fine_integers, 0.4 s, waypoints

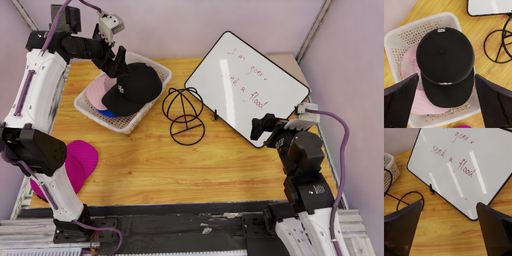R 262 -283 242, 98 3 -22, -3 -96 -27, 85. L 480 181 289, 52 -58 -63, -77 -63 -5, 84. Camera -84 -48 847, 49 0 -87, -3 -100 -1
26180,-28346,24171,-22944,2820,-18284,8520,48033,18131,28854,23092,-11267,11422,8426

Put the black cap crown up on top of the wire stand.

26182,-28348,24191,-22939,2818,-18293,8520,51903,15666,25600,23841,-10547,10755,7485
